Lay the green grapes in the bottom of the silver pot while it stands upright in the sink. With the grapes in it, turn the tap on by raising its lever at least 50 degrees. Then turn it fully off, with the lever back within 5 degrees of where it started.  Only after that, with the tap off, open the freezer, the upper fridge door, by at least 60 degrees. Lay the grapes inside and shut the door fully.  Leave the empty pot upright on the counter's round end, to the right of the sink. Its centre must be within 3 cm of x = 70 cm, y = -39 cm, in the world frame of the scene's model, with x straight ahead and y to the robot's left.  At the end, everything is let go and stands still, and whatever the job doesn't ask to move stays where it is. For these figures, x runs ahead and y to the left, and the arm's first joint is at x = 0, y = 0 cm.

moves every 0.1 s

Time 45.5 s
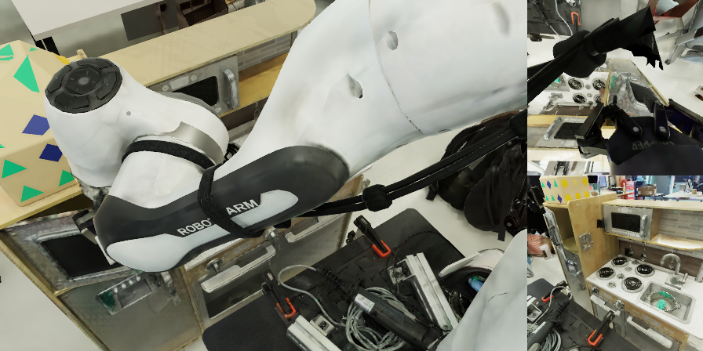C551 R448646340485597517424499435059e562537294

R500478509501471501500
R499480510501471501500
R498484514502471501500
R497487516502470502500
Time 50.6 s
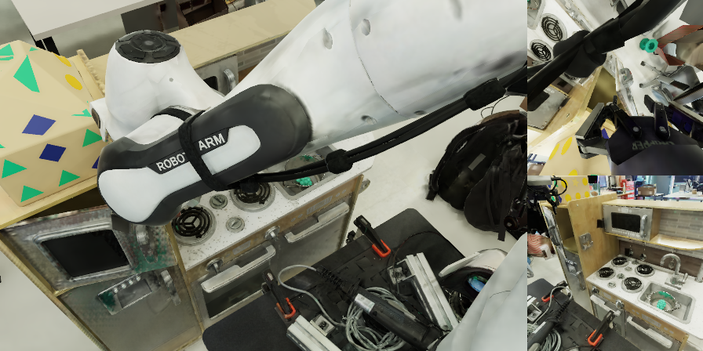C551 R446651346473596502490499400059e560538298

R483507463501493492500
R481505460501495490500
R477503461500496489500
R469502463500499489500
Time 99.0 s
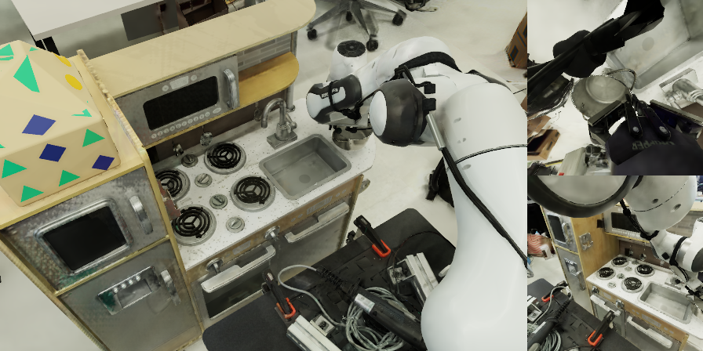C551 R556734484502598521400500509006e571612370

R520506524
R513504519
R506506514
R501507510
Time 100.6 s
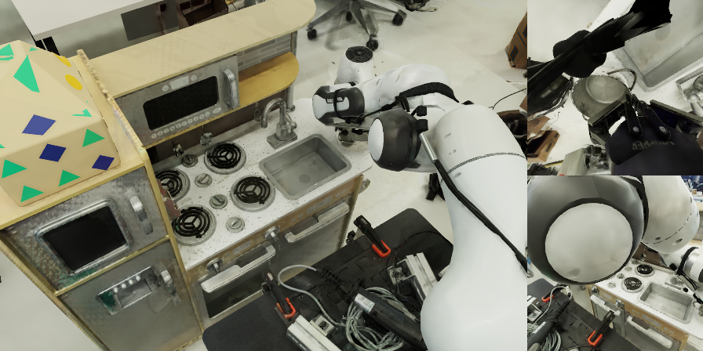C551 R562741490501598521400499509006e574628369

R498499502
R498499501
hold
hold
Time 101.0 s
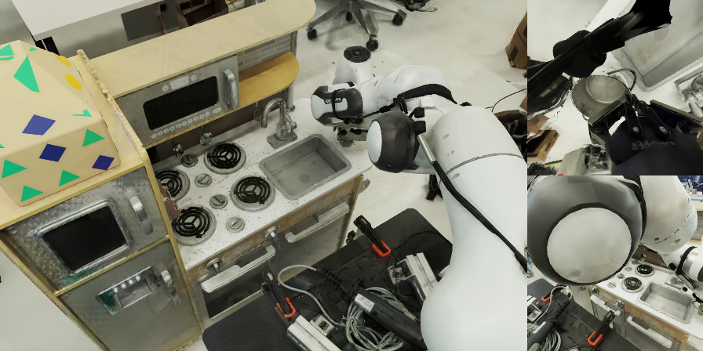C551 R561741491501598522400500508006e573629369

R502499501
R503499501
R502499501
hold
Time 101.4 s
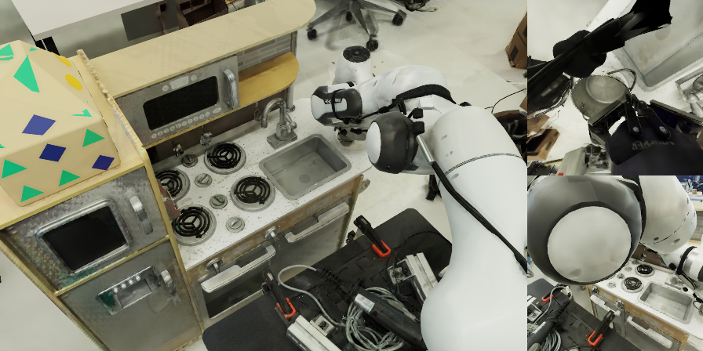C551 R562741491502598522400500508006e573629369

hold
R500500500500501500529
R500500499500501500529
R500500499500501500528
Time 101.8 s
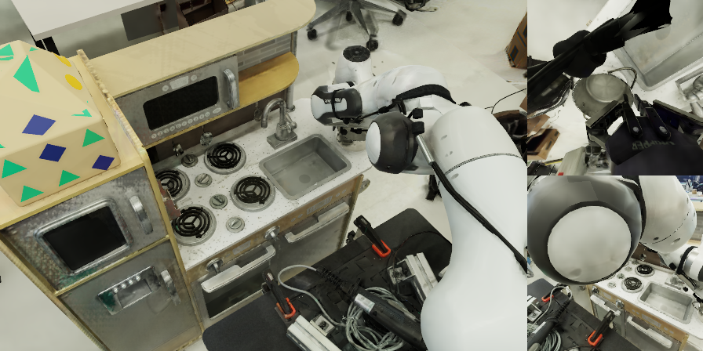C551 R562741491502598522400500508020e573629369

R500500499500501500520
R500500499500501500511
hold
hold
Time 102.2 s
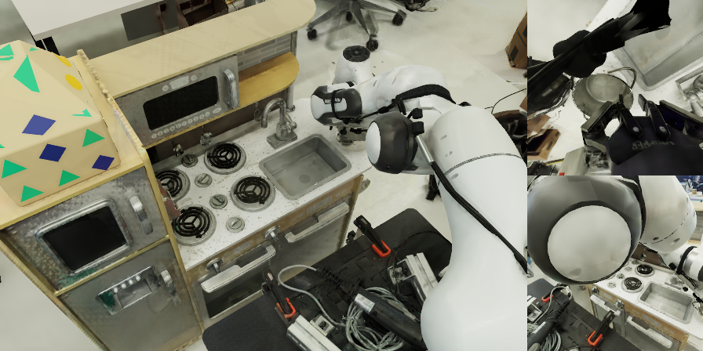C551 R562741491502598522400500509035e573629369

hold
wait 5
R500490497
R499479494
R499459487500500500511
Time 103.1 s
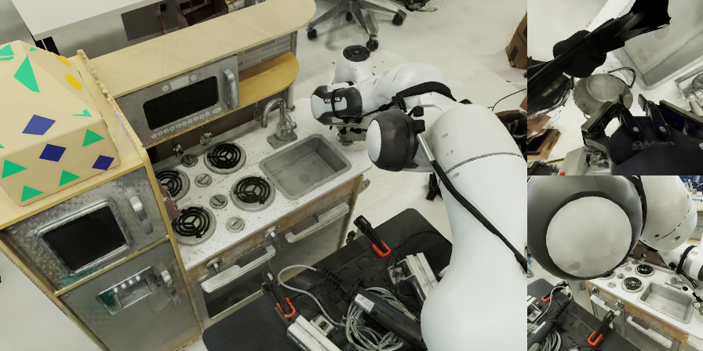C551 R561739491502597522400500509036e573625369

R500443478500500500511
R501439468499500500528
R501441459498499500519
R502450455498499500532
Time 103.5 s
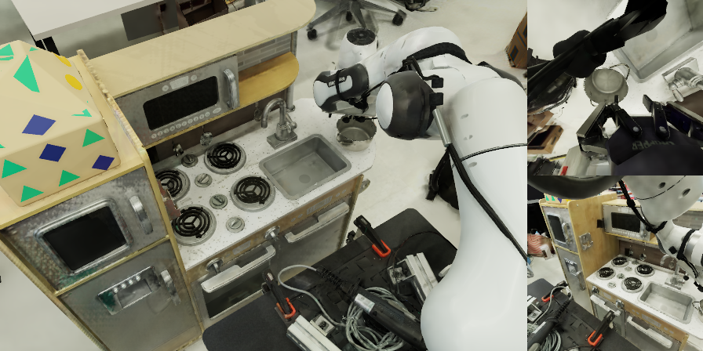C551 R561724487502597523400500510058e573606369

R502459455498499500524
R501470462498499500521
R500478470499499500513
R499486479500499500505
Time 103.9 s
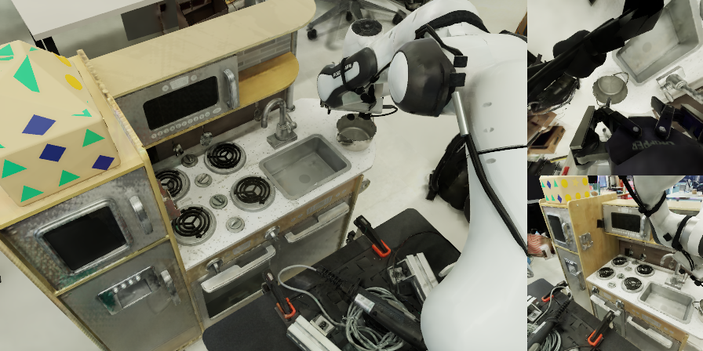C551 R562715479502598522401500510083e574592366

R499492486
R498495492
R498496495
R497496497
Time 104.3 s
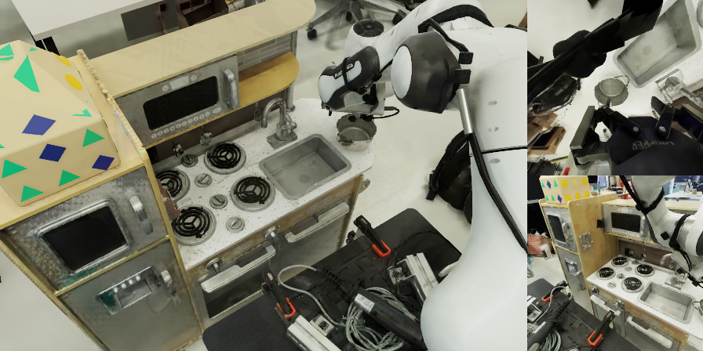C551 R562715477502598521401500510083e574589365

R497496498
R497496499
R498496499
R498498500
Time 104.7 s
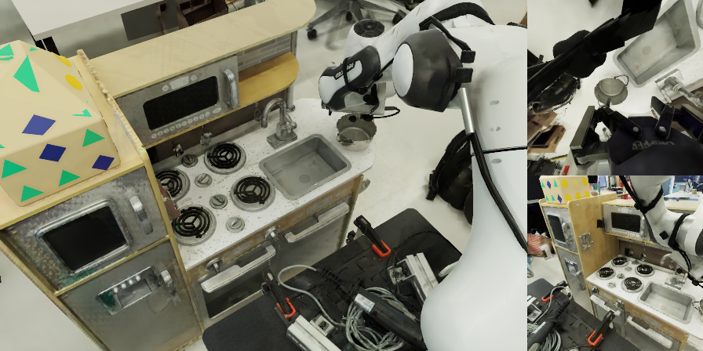C551 R562714476503597522400500510083e574588365

R498499500
R498501500
hold
hold
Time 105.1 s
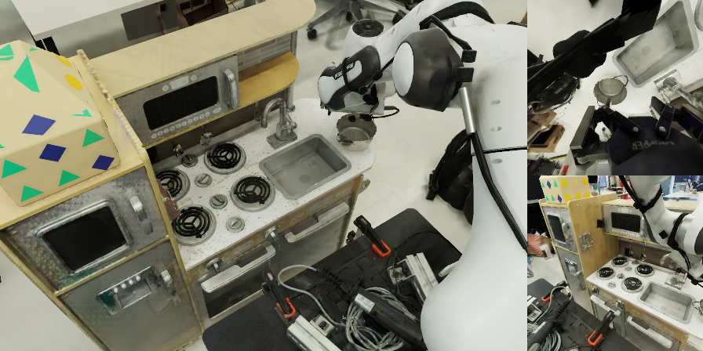C551 R561714476502597522400500509083e574587364

hold
hold
hold
hold
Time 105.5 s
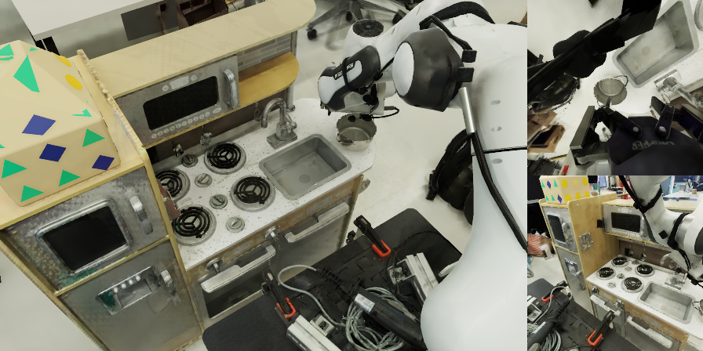C551 R561714476502597522400500509083e574587364

hold
hold
hold
hold
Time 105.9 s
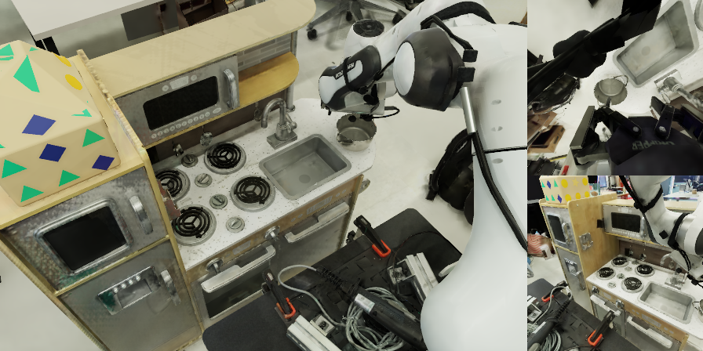C551 R561714476502598522400500509083e574587364

hold
hold
hold
hold
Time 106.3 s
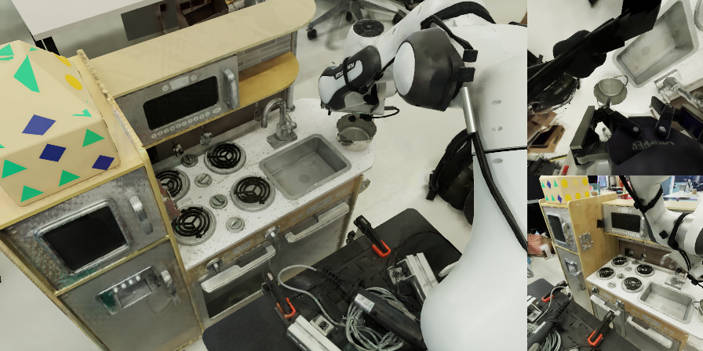C551 R561714476502598522400500509083e574587364

done
